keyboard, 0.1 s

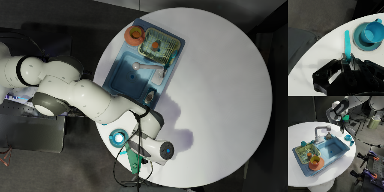R -38 1479 -153, -37 92 -8, -24 -1 97, 14. Camera 1516, 0 100 7, 100 0 0

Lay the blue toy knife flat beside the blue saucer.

> f3 x14
